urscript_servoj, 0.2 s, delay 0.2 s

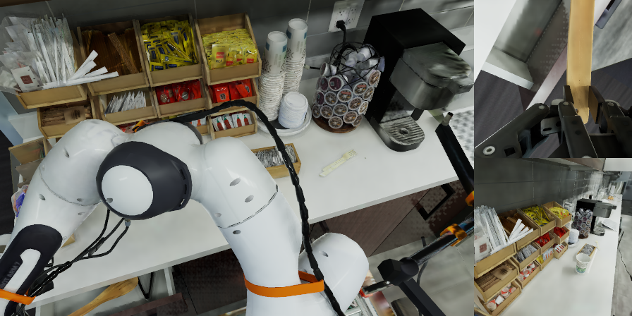R joints 28 48 44 -105 -25 128 -39, 173 571 16, -28 -8 -96, -81 -51 28, 22. Camera -100 158 904, 58 -19 -79, -30 -95 1
servoj([0.4927, 0.8424, 0.7727, -1.8260, -0.4308, 2.2425, -0.6874])
rq_move(191)

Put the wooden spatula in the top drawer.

servoj([0.4801, 0.9408, 0.7795, -1.7525, -0.5243, 2.2281, -1.0707])
rq_move(255)
